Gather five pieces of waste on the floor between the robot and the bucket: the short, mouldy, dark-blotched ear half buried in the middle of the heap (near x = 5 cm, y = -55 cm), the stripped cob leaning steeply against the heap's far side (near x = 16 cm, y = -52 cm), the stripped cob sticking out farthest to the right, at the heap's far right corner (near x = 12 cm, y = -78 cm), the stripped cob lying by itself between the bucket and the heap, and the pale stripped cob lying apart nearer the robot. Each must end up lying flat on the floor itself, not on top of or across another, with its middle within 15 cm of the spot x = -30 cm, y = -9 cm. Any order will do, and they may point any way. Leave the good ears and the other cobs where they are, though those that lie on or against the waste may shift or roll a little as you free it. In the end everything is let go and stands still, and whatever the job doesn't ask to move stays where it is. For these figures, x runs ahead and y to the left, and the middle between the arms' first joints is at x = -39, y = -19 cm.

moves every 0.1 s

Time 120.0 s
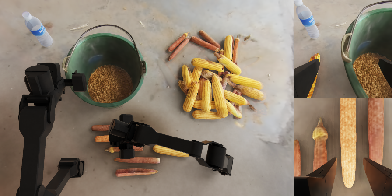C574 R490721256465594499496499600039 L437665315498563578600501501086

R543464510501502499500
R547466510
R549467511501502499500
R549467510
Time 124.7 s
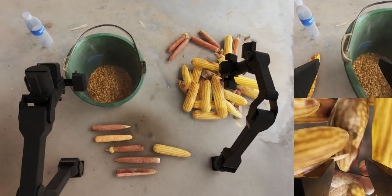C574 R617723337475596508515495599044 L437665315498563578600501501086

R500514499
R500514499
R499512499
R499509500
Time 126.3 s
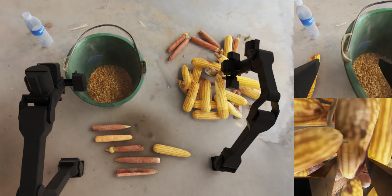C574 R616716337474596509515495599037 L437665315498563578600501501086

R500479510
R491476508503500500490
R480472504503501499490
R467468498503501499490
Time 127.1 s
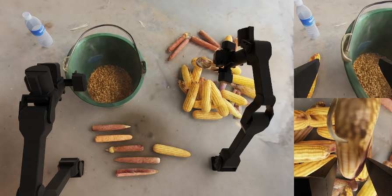C574 R598697338477596516516488598037 L437665315498563578600501501086

R495493498
R501499500
hold
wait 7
R494501499
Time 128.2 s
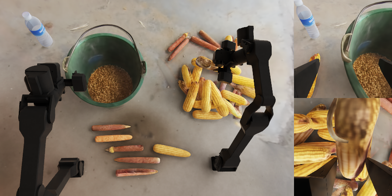C574 R597695338477596516517488598037 L437665315498563578600501501086

R482503495500499501490
R461508489498497500490
R443512481497497500490
R431516471497496500490
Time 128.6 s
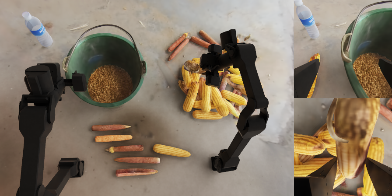C574 R580698332477596513513490599037 L437665315498563578600501501086

R424519460497495500490
R422522448496494499490
R425525437496494498490
R432526428497494498490
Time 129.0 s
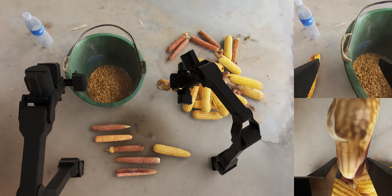C574 R550707310479597507504494600037 L437665315498563578600501501086

R443527423498494499490
R456526422498494499490
R468525424498495499490
R479522432499496498490
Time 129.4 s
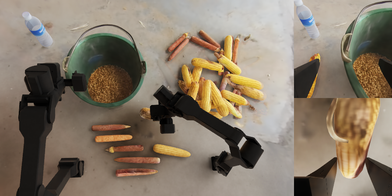C574 R533717279480598503496496600037 L437665315498563578600501501086

R487519443499496499490
R494514458
R498509476500499500490
R500505490
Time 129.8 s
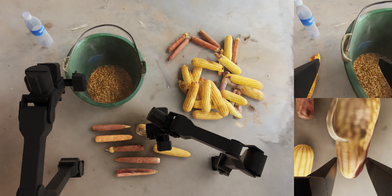C574 R531721264481598502493496600037 L437665315498563578600501501086

R500501499
hold
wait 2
R500506500
R499512500
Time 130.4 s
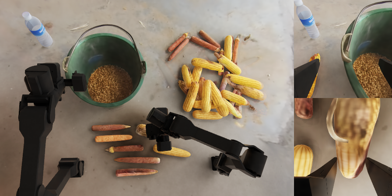C574 R531722264481598503493496600037 L437665315498563578600501501086

R499515500
R499516500
R499513500
R499510500
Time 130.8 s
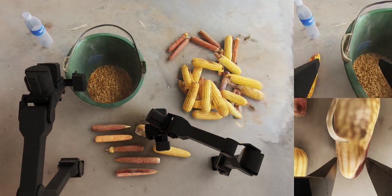C574 R530728264481598503493496600037 L437665315498563578600501501086

R499505499499500500522
R500502500499500500522
R500501500500499500521
hold
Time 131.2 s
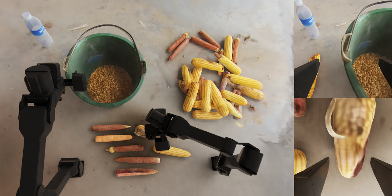C574 R530728264481598502493496600060 L437665315498563578600501501086

hold
hold
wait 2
R501490499
R503480499
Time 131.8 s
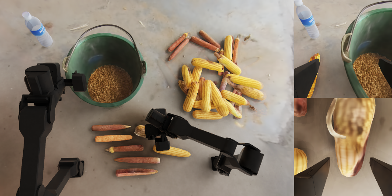C574 R530726264481598502492496600058 L437665315498563578600501501086

R507468497501500502500
R512463495502500505500
R518459493504500509513
R522458491505500511513
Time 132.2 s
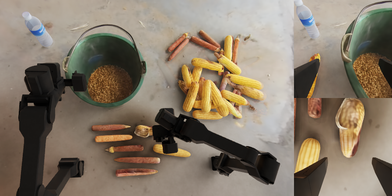C574 R536711262472596506493492599069 L437665315498563578600501501086

R525457489505500512515
R525458489505500512507
R521464491505500510511
R517470492504500509506
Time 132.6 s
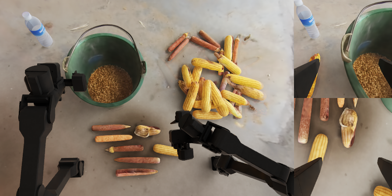C574 R544695258458590513495484599083 L437665315498563578600501501086

R509484496502500505500
R503495499
hold
hold
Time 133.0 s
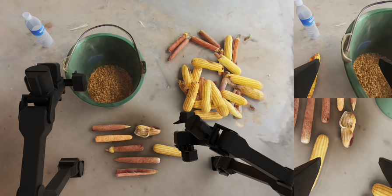C574 R546693258455588514495482598085 L437665315498563578600501501086

hold
hold
hold
hold
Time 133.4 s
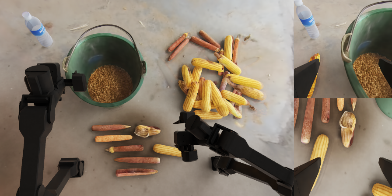C574 R546693258455588514495482598085 L437665315498563578600501501086

hold
hold
hold
hold
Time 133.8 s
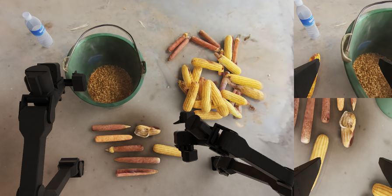C574 R546693258455588514495482598085 L437665315498563578600501501086

hold
hold
hold
hold
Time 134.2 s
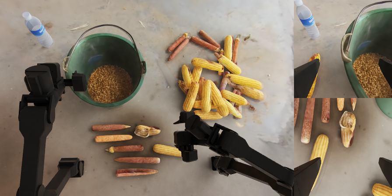C574 R546693258455588514495482598085 L437665315498563578600501501086

done
